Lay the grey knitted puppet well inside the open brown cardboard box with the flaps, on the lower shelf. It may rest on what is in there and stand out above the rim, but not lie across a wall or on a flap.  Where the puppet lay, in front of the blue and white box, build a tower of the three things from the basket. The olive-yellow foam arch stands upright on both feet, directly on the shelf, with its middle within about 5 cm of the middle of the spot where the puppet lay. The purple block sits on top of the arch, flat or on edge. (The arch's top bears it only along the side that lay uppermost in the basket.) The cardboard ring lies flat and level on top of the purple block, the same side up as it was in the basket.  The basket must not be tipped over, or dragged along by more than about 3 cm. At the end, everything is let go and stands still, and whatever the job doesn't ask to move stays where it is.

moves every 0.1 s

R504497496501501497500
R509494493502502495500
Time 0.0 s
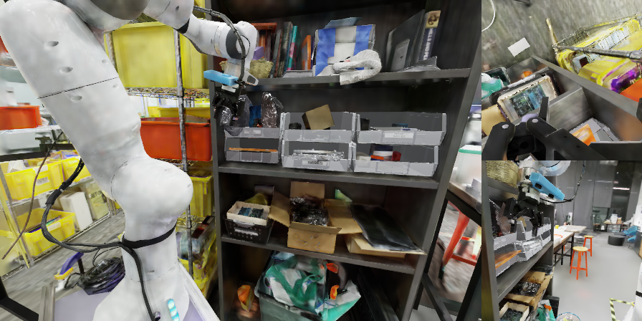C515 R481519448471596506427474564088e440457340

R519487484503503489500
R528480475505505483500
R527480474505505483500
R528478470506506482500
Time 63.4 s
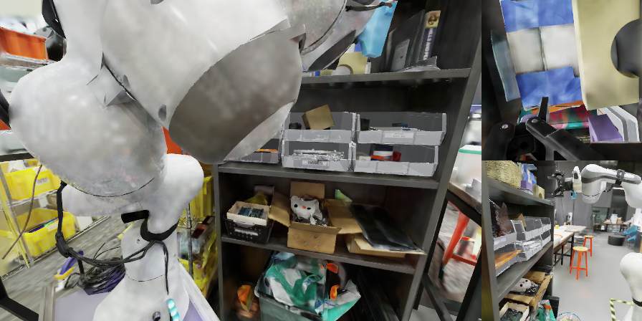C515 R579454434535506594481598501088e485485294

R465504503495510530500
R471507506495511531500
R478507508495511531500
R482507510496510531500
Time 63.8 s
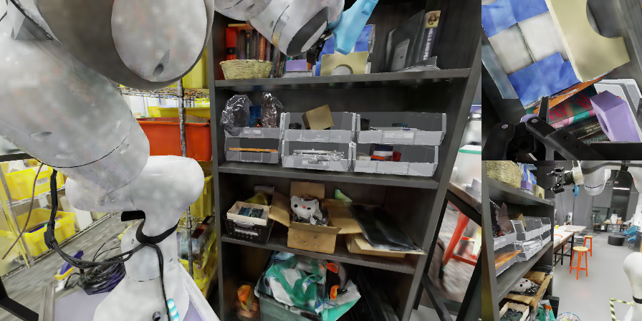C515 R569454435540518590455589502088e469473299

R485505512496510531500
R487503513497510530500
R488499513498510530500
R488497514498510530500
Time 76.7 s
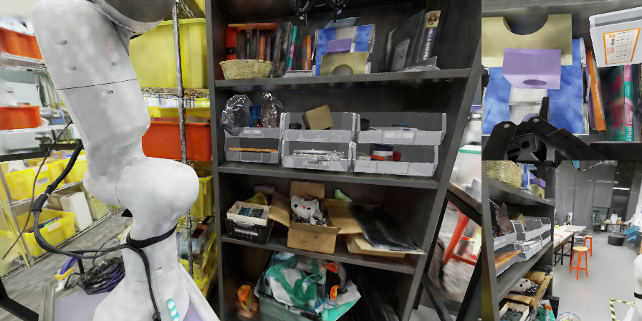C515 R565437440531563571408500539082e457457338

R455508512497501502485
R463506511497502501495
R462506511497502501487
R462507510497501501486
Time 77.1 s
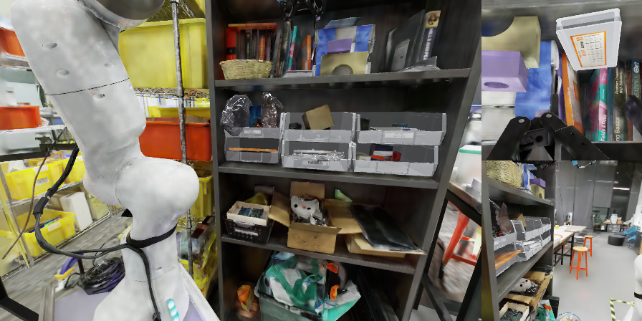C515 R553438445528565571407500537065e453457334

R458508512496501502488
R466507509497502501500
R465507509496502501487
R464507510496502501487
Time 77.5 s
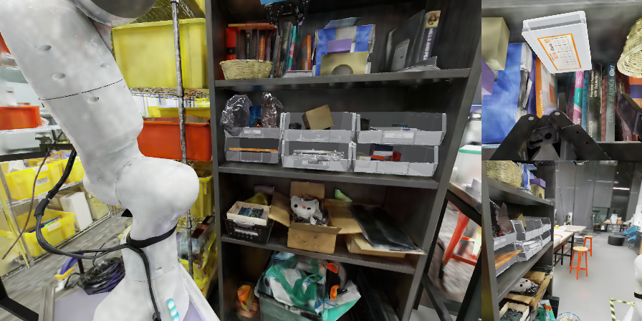C515 R542439450525566570406500534054e450457332

R460507512496502501486
R468506508496503501493
R467507508496503501488
R466507509496503501488
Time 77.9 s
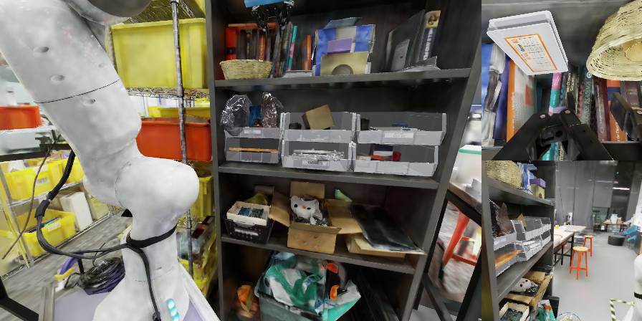C515 R530440455523568570405499532038e448457331

R462508511496503501490
R468507508496503501500
R468509508496503500495
R467510508496504500495
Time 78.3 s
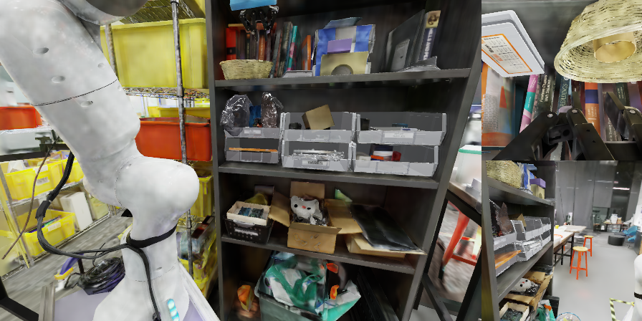C515 R519441460521569569405499530030e446457330

R464511509496504500495
R470509508497504500500
R474509506498504500500
R481508504498505499500
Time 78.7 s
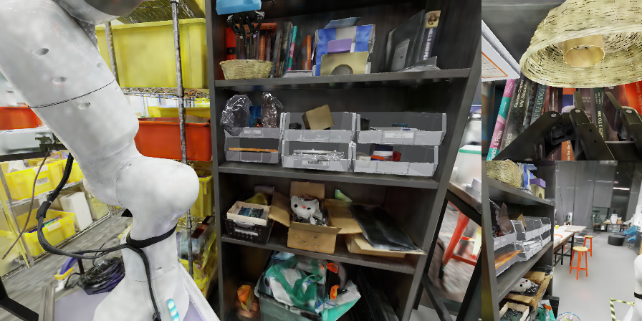C515 R508443464520571568404499529027e444458329

R484508504499505499500
R487507503499505499500
R490506502499505499500
R493505501499505499500
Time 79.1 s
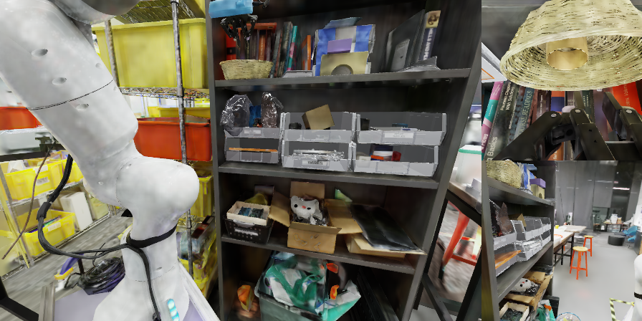C515 R502444466520571568404499529027e443458328

R495504500499505499500
R496504500499505499500
R496504500499505499500
R496504500499506499500
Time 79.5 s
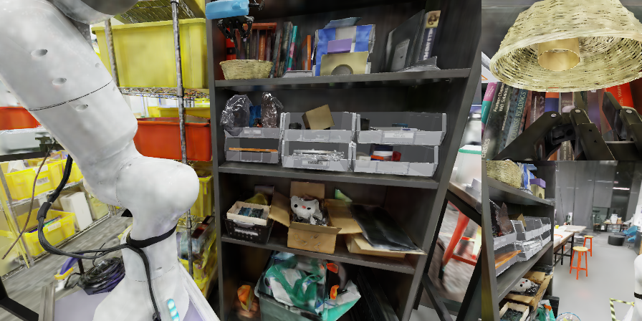C515 R499445467519571568404498529027e442458328

R499504500499506498500
R502503499499505498500
R504503497499505498500
R506502497499505499500
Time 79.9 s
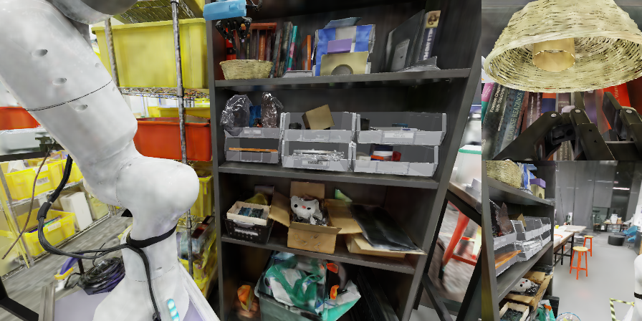C515 R498445468520571568404499529027e442458328

R506502496499505499500
R506502496499505499500
R504502497499504499500
R502501498499503499500
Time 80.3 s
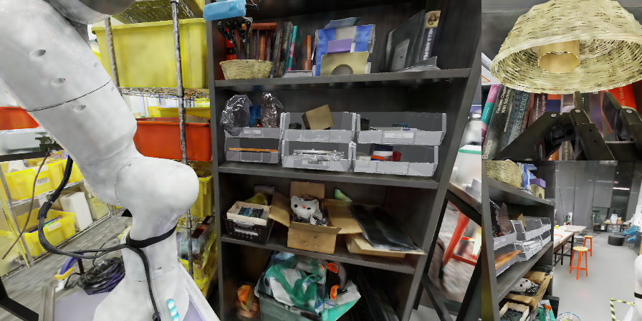C515 R499446467523571567405500532027e441458328

hold
hold
hold
hold
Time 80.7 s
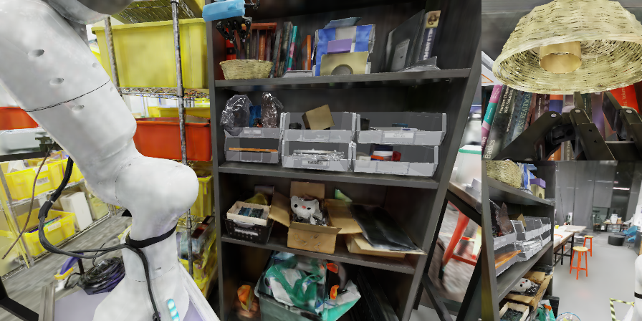C515 R499446467524571566406500534027e440458328

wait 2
R501505503
R502509506
R505521514
R507530521
R507527520
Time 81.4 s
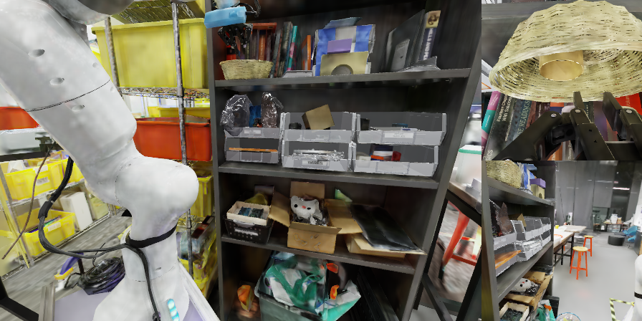C515 R500451470524571566406500534027e441458328

R507531523
R508532525
R506525521
R506524522
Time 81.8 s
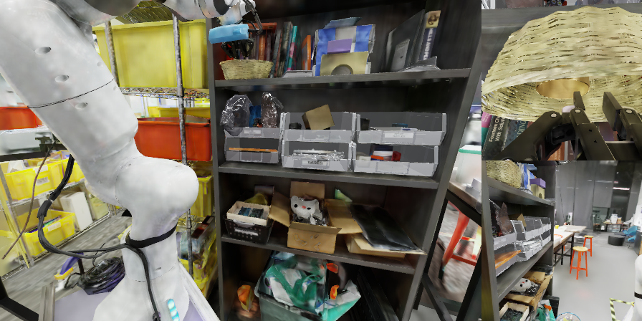C515 R503460475524572565406500534027e441457331

R506523522
R505519520
R504515518
R502508513
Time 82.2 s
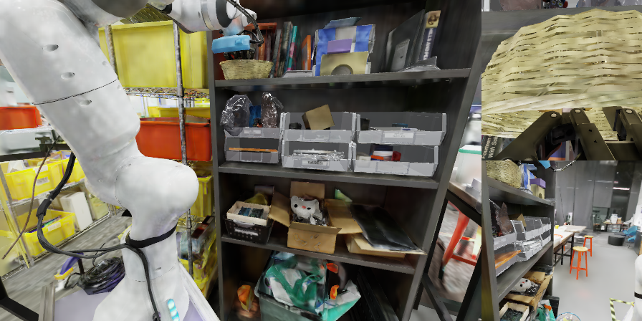C515 R504466480524572565406501534027e442457333

R501502509
R500499506
R500498505
R500498505501499500473
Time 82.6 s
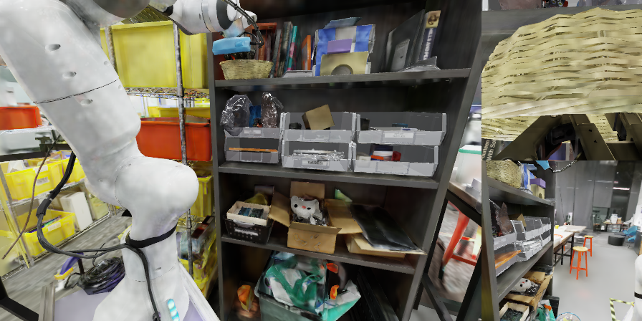C515 R505467480524572565406501534026e443457334

R499498505501499500473
R499499504501499500475
R499499504500499500485
R500494503500499501493
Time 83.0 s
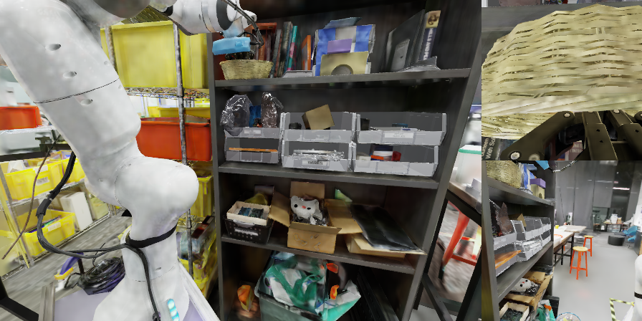C515 R504467481525571566406501534007e443457334

R500487503500499501493
R500471501500499501493
R501458498
R502445490
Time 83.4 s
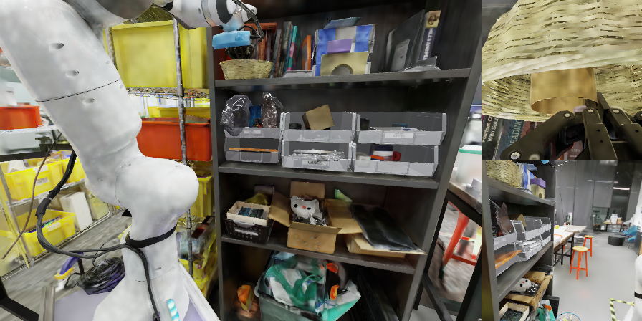C515 R504459481525570567406501534007e443457335

R505437483
R505453486
R505472491
R503490498498498502493
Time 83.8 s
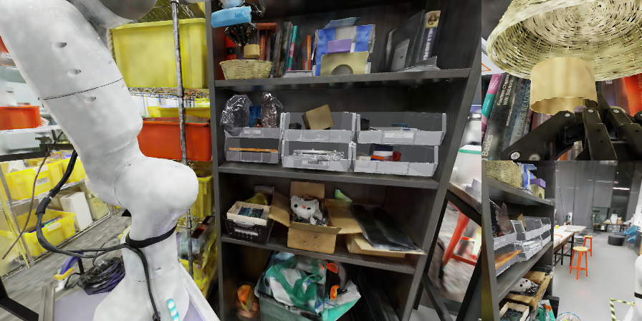C515 R505445477526569567406501535007e444457337

R503499501497498502493
R502501500497498502493
R501500498498498501493
R501498497
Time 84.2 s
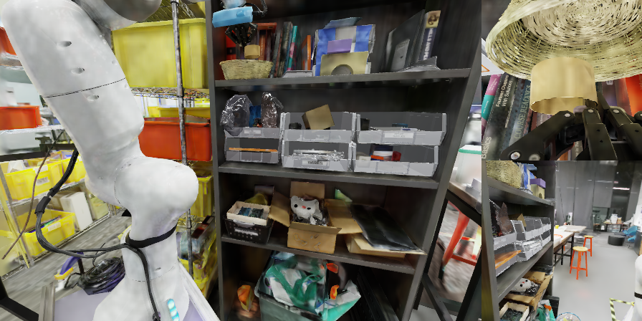C515 R506446478524571567406500534007e445456338

R500498497
R499499498
hold
hold
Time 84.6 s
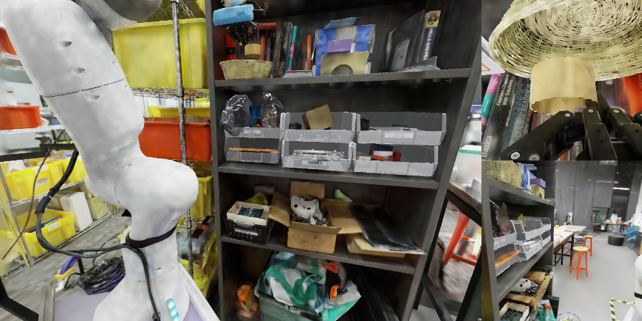C515 R506445477524571566406500533007e445456338

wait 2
R505500497500501500493
R511499495500502500493
R525496489500503501493
R536493484501505501493
R538491484501505500493
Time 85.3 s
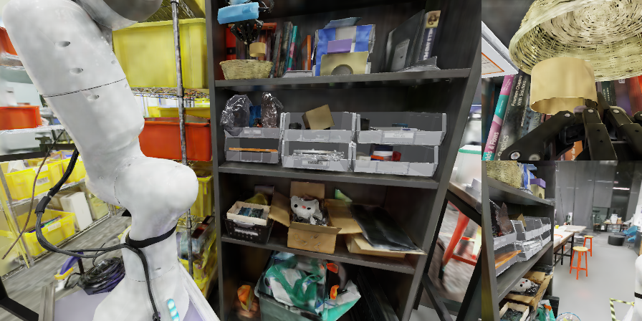C515 R513444474525571566407499536007e446456338

R540490483501505500493
R540490484501505500493
R543490484501505501493
R545490483501505501493
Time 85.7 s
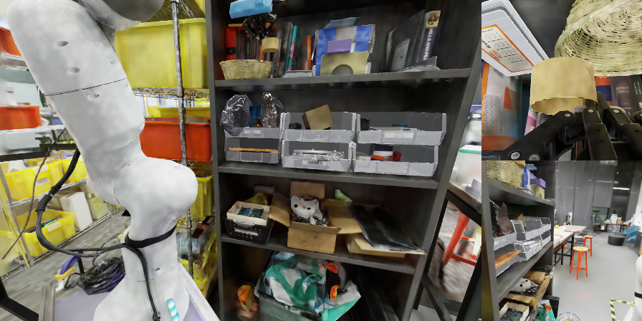C515 R525442468528570566409499541007e447456339

R546490483501505500493
R546489484501506500493
R546489484501506500493
R546489484501506500493
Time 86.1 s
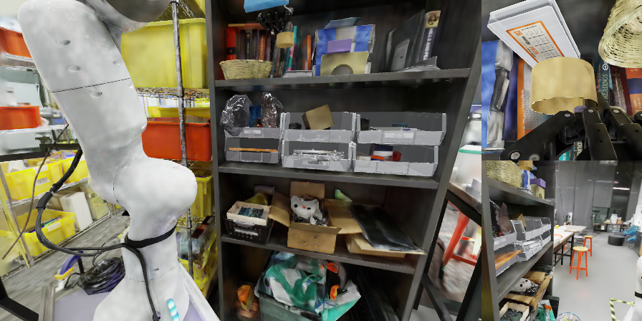C515 R538439462532569565411498546007e450456342

R546489484501505500493
R547489484500505501493
R548489485500505501493
R549489486500505500493
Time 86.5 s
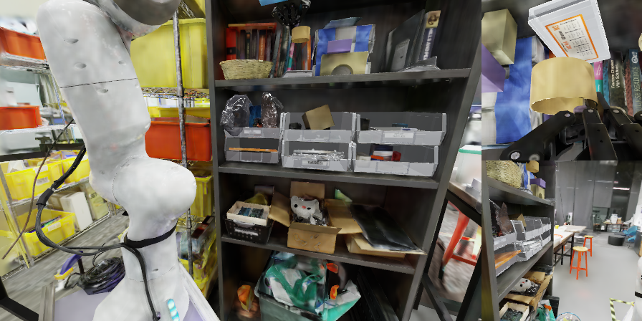C515 R551437456534569564413496550007e454456346

R550491489501505500493
R552494492500504500493
R552496494500504500493
R552498496
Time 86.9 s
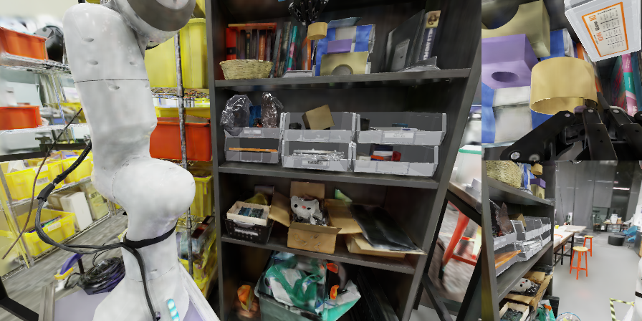C515 R564436453535569563415495552007e460458352

R549499499
R544499500
R538498501
R529497501
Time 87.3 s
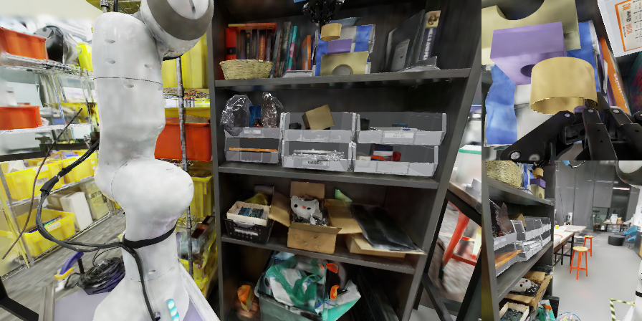C515 R575437452535569563415495553007e468460359

R524497500
R521497499
R520497497
R519497497
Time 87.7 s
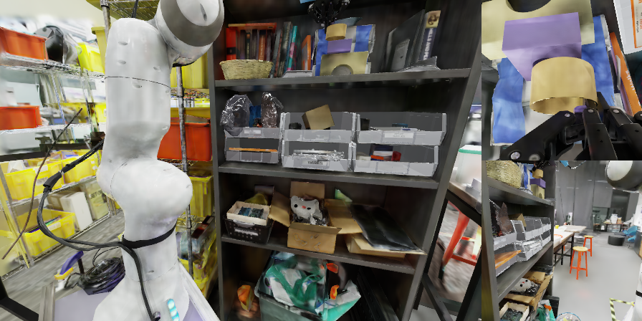C515 R580437453535569563415495552007e472462363

R516498497
R512501497
R510504497
R508506497
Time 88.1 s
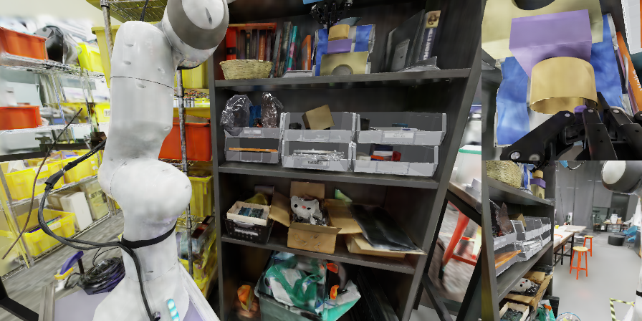C515 R582437453535569563415496552007e474463364

R507505496
R507504496
R507502496
R506501496
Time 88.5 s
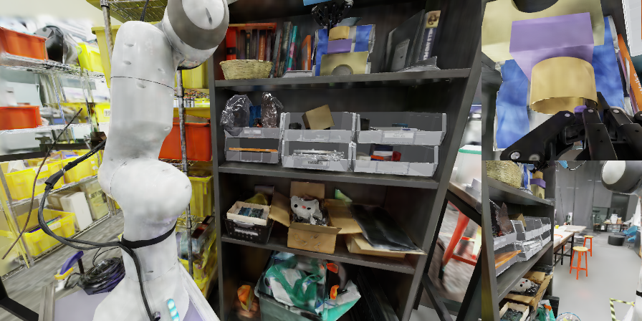C515 R582438453535570562415496552007e474463364

R506500496
R506500496
R506500496
R504500496
R501500497
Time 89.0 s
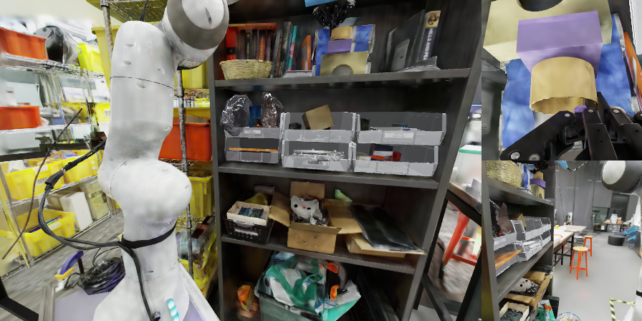C515 R584439453536569563416496554007e474463364

R499499497
R498499498
R498500499
hold
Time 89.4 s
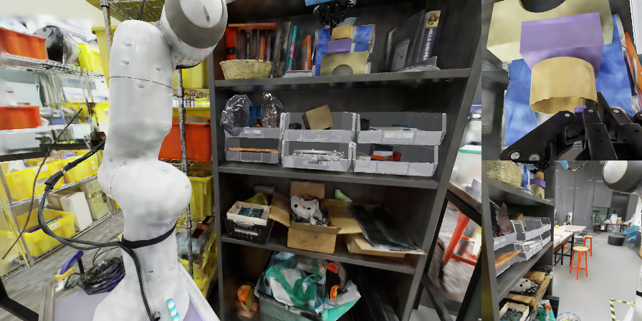C515 R584438452537569563416496554007e474463364

R498501501
R499501502
hold
hold
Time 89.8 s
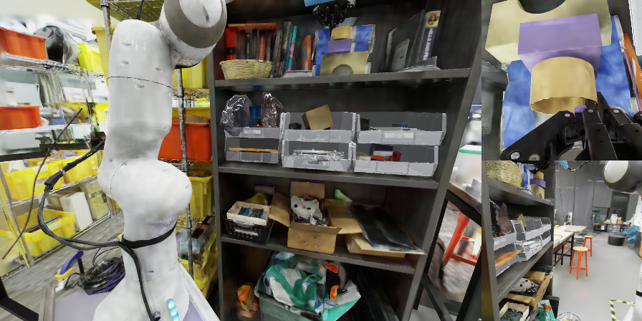C515 R584439452537569562416496554007e473463364

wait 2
R500501501
R501502502
R500502502
R500501502
R500500501500500500524
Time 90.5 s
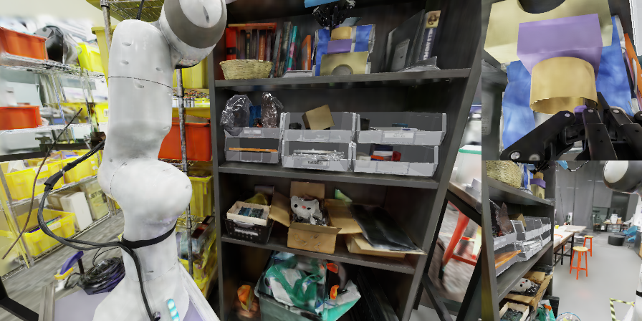C515 R584439453537569562416496554007e473463364

R500499501500500500524
R500499500500500500524
R500499500500500500514
R499496498501500500506
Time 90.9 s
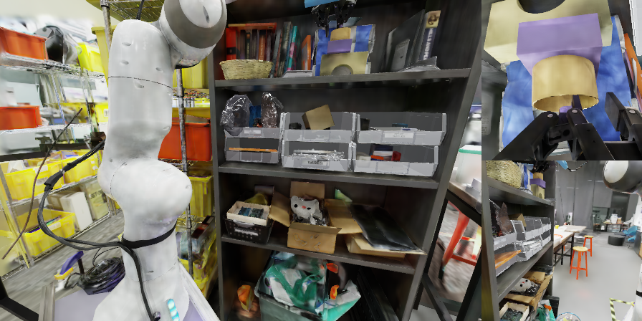C515 R584439453537569562416496554031e473463363

R498492496
R494482490502500499500
R491473484503500499500
R482472476504500499500
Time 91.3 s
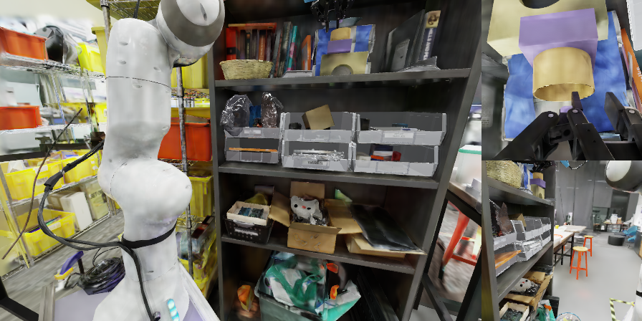C515 R582434450538567564416497554031e472462362

R475475470504500500500
R471483469504500501500
R470492471503499501540
R473498477503499501540
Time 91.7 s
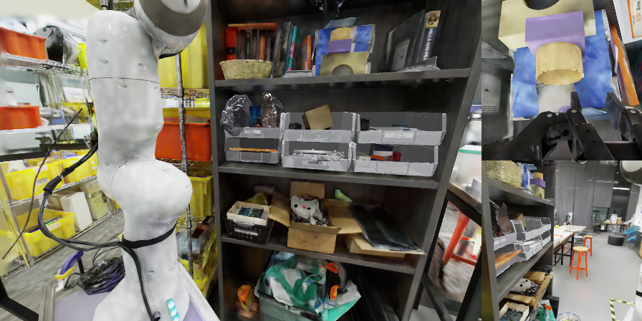C515 R576427442540564566416496554037e465459355

R477503481502499501540
R481506485502499501540
R485506488502499501538
R488506490502500501529
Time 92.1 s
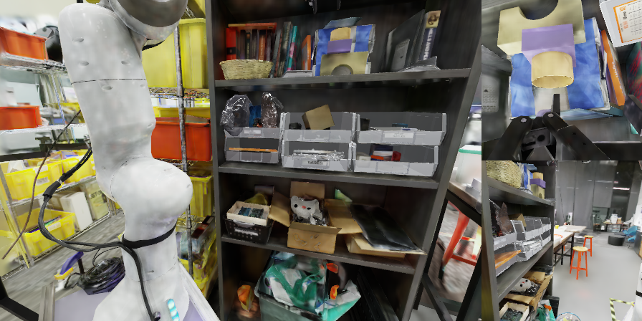C515 R570427437539563567416495554071e459457348

R490505491501500501521
R491504491501500501512
R492503492
R493502491
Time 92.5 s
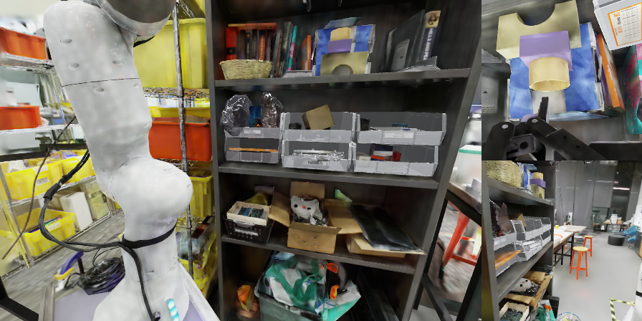C515 R568427435539563568415495553088e456457344

R495502494
R497502496
R500502498
R501502499
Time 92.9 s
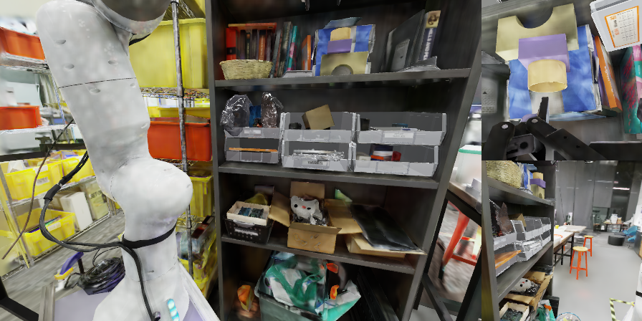C515 R566427434538562568415494553088e455456343

R502502499
R502502499
hold
hold
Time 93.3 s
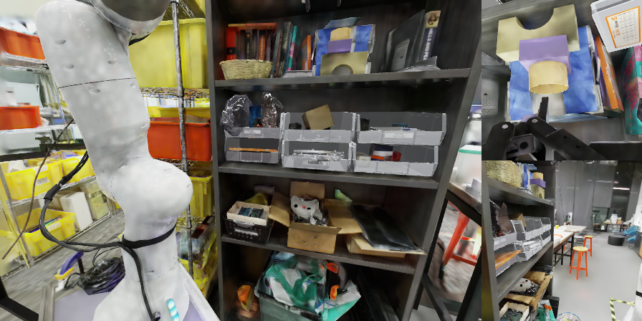C515 R567428434539563568416494553088e455456343

hold
hold
hold
hold
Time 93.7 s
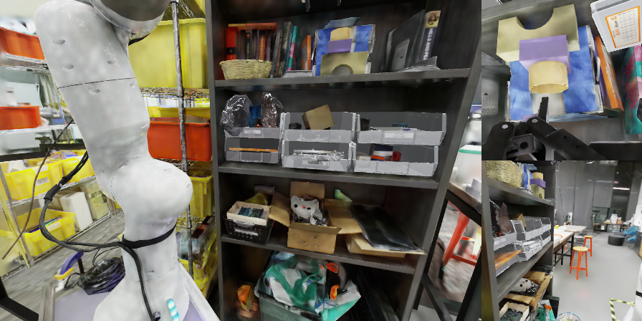C515 R567428434539562568416494553088e455456342

hold
hold
hold
hold
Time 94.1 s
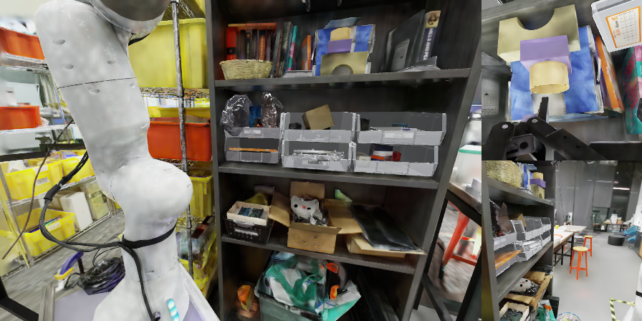C515 R567428434539562568416494554088e455456342

hold
hold
hold
hold
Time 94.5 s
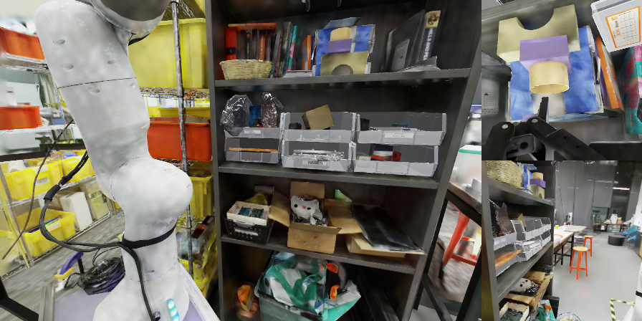C515 R567428434539562568416494554088e455456342

done
